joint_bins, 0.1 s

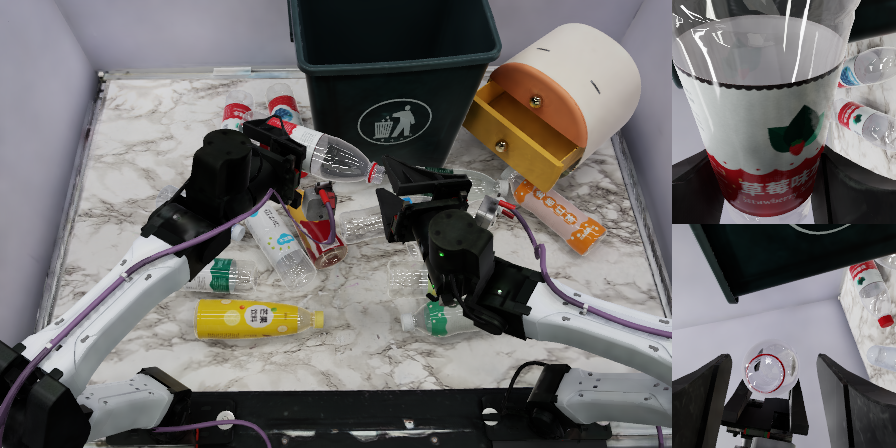R joints 56 65 41 14 44 103, 287 -49 284, 97 19 -14, -16 8 -98, 65. L joints -32 68 56 -7 2 87, 360 120 290, 79 -52 -34, -31 14 -94, 52. Camera -168 36 974, 48 0 -87, -1 -100 0

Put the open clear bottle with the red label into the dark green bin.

128 129 129 127 128 129 132 128 128 128 128 128 128 106
